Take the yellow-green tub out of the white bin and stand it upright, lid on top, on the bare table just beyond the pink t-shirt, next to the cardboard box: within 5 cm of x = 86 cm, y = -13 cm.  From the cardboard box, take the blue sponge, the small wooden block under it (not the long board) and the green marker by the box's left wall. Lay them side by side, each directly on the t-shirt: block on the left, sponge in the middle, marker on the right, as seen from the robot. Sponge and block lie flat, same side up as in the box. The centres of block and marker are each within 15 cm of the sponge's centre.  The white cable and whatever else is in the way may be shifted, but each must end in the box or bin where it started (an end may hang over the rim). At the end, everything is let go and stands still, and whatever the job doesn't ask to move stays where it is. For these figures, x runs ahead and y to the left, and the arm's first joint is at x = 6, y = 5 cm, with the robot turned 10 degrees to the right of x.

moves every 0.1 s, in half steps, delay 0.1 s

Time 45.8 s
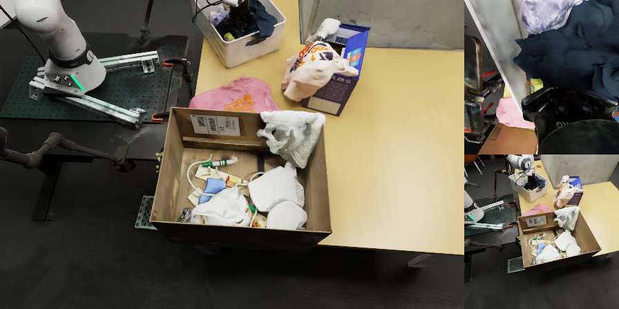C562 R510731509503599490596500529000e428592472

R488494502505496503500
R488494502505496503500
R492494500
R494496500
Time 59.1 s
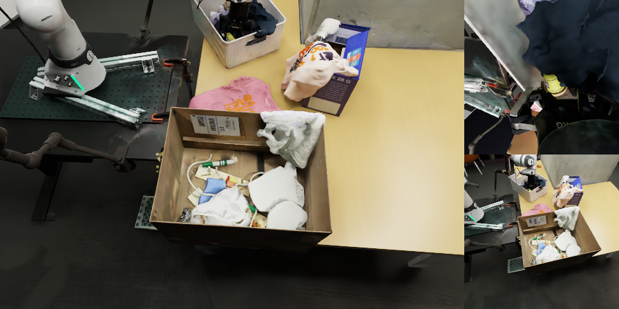C562 R501733501479592467597523503063e430599478

R499512498
R499506498
hold
hold
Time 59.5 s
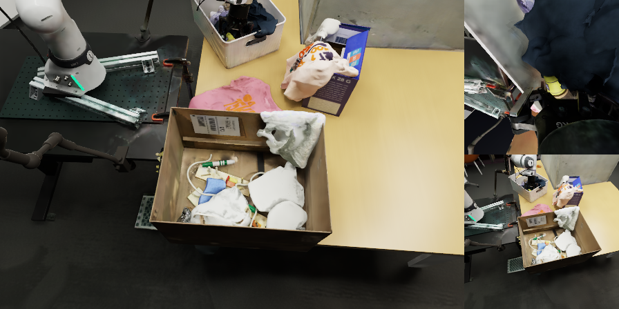C562 R501735500479592467597523503063e431599478

hold
R500502500500502500460
R500502500500502500460
R500502500500502500460
R500502500500500500460
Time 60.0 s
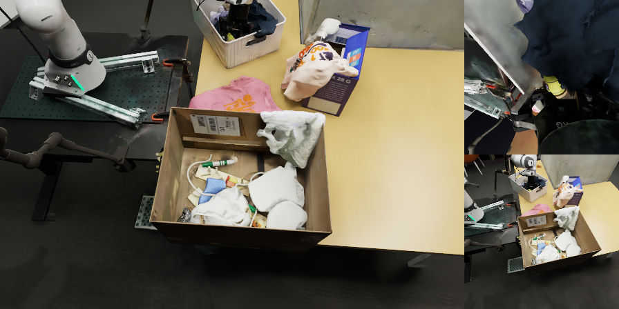C562 R501735500479592467597523503055e431600478

R500502500500500500460
R500502500500500500460
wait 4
R500488500
R500476500
R500456500
R500436500
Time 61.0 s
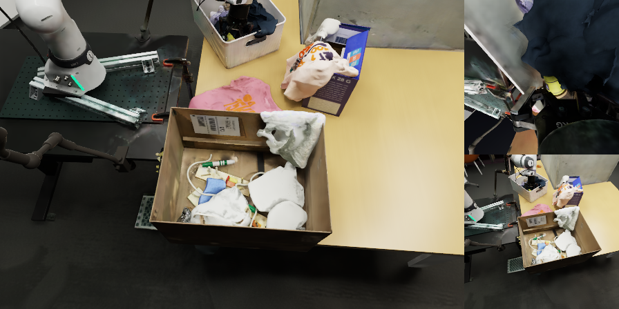C562 R501735500479592467597523503055e430599478

R499402498
R497376497
R494356493
R490348495
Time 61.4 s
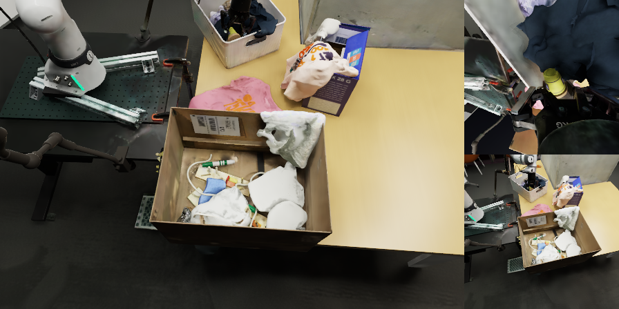C562 R503726501481592467598521502055e428595477

R484384496502498506490
R481424499504498507490
R475462501504498507490
R473482502505498509490
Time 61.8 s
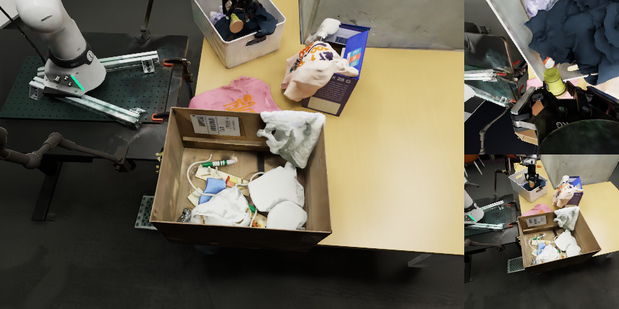C562 R505711500483592466598519501055e424589475

R474488504505498509490
R478484504505498509490
R483482505504498507490
R489482503
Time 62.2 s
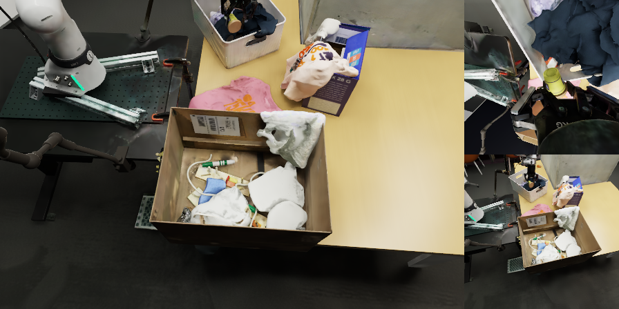C562 R503711500481592467598521502055e423588475

R492486500
R496494499
hold
R499504498
